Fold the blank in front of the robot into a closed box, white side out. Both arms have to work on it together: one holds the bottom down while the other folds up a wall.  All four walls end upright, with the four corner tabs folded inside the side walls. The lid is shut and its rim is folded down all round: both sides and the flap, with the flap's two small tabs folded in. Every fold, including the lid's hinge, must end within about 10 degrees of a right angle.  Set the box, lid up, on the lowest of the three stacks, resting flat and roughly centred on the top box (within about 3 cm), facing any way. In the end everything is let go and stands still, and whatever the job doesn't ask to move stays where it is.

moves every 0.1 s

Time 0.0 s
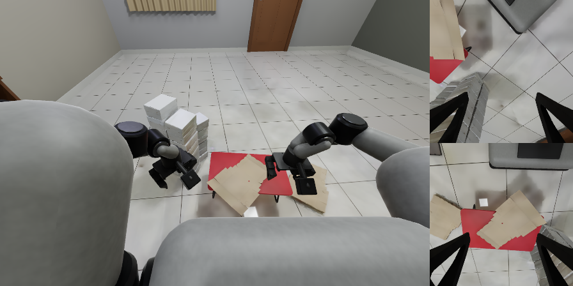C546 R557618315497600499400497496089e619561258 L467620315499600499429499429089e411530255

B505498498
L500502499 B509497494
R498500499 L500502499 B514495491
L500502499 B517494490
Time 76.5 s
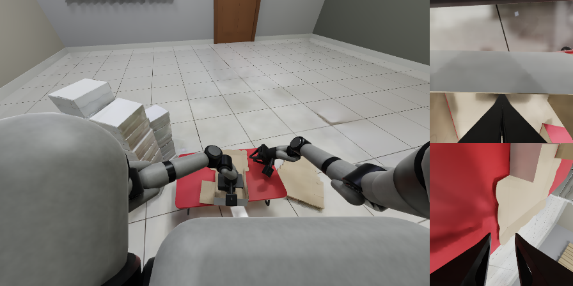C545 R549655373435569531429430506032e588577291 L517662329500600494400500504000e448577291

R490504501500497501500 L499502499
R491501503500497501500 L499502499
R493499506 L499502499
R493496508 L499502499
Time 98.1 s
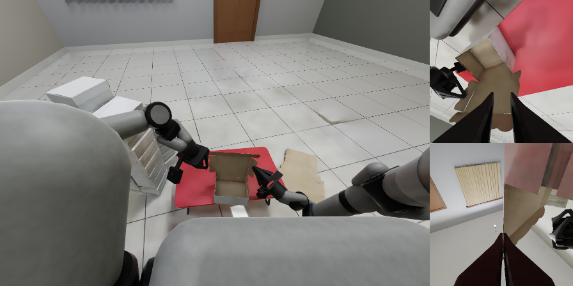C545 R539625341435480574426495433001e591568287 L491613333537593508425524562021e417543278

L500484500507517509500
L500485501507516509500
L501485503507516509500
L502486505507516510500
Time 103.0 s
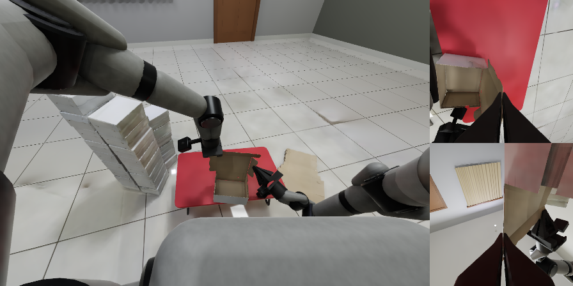C545 R539624341436480574426495433001e591568287 L497612347501596528483473595001e452507295

L500502495499481494500e492503499
L501502495499481493500e492502499
L501502496500480494500
L501501496500480494500
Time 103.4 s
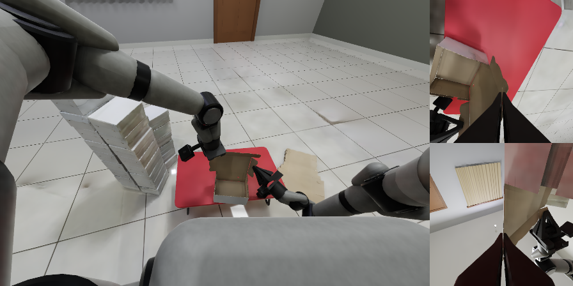C545 R539625342436480574425495434001e591568287 L497612345501596528455475586001e449509295

L502501496500481494500
L501501496499480493500
L502501497500480493500
L502501497500480493500
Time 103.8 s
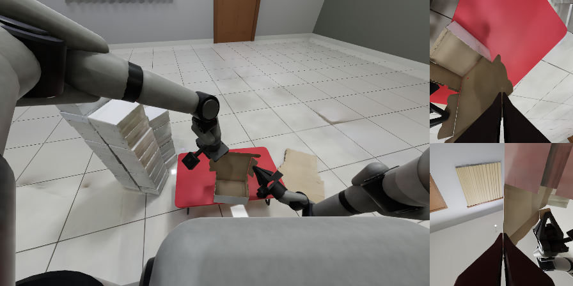C545 R539625342436480574425495434001e591568287 L498613344501596527435480573001e446510294

L502501497500480494500
L502501498500480494500
L503501498500480494500
L503501498500480493500
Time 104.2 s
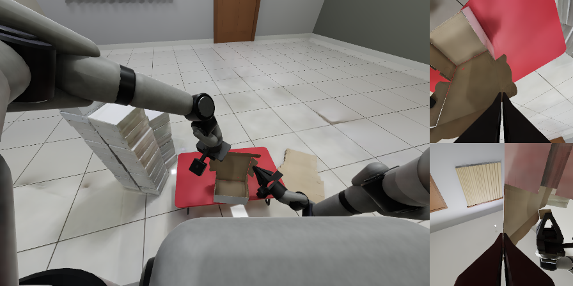C545 R539625342436480574425495434001e591568287 L499613343501596528414487549001e443511293

L503501498500480493500
L503500498499480494500
L503500498499480494500
L503500498500479494500
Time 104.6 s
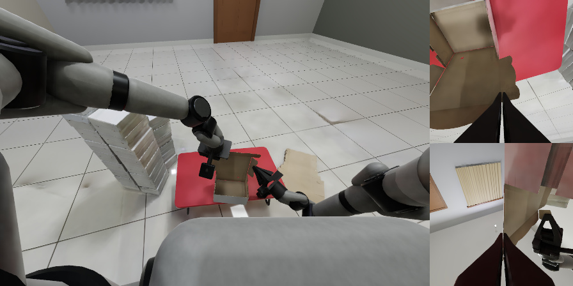C545 R539625342436480574425495434001e591568287 L501613343501596528403494523001e440513292

L503500498500479494500
L502500499500488496521e491507498
L500500500500496498521e494506499
L497501499499499500514
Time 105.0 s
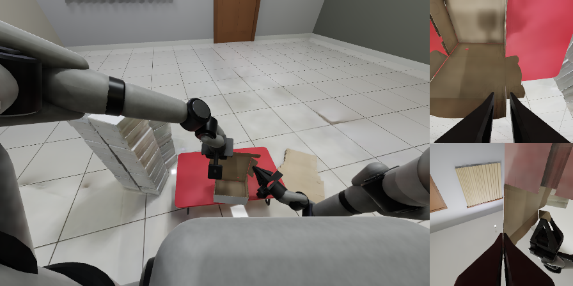C545 R539625341436480574425495434001e591568287 L503612342503596528400500510020e438514291

L494503499
L495502499
L496502499
L496501500
